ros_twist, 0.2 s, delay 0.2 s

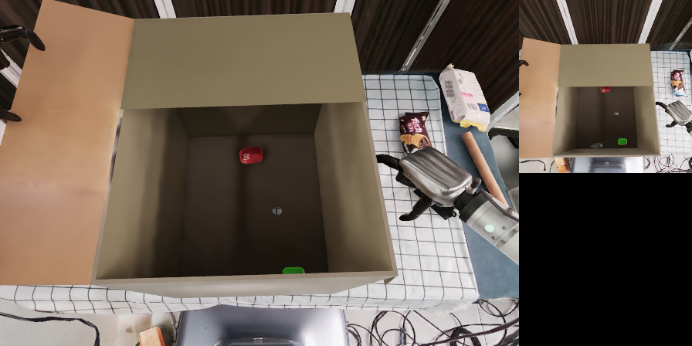R 421 -277 286, -6 54 -84, 86 46 24, 106, tips -18 63 141, -23 159 140, -27 81 82, -41 81 70, -57 80 61. L 531 318 497, 16 -27 -95, 95 -22 22, 103, tips -17 61 142, -10 153 146, 9 80 89, 27 80 84, 43 78 76. Camera 207 -32 882, 40 1 -92, -2 -100 -2

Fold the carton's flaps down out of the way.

right_twist: {linear: {x: 0.062, y: -0.017, z: 0.019}, angular: {x: -0.07, y: -0.08, z: -0.07}}
right_gripper: {position: 0.106}
right_thumb: {thumb_x: 0.000, thumb_y: 0.000, thumb_z: 0.000}
right_index: {index_x: 0.000, index_y: 0.000, index_z: 0.000}
right_middle: {middle_x: 0.000, middle_y: 0.000, middle_z: 0.000}
right_ring: {ring_x: 0.000, ring_y: 0.000, ring_z: 0.000}
right_little: {little_x: 0.000, little_y: 0.000, little_z: 0.000}
left_twist: {linear: {x: 0.012, y: 0.005, z: -0.080}, angular: {x: -0.21, y: 0.00, z: 0.13}}
left_gripper: {position: 0.103}
left_thumb: {thumb_x: 0.000, thumb_y: 0.000, thumb_z: 0.000}
left_index: {index_x: 0.000, index_y: 0.000, index_z: 0.000}
left_middle: {middle_x: 0.000, middle_y: 0.000, middle_z: 0.000}
left_ring: {ring_x: 0.000, ring_y: 0.000, ring_z: 0.000}
left_little: {little_x: 0.000, little_y: 0.000, little_z: 0.000}
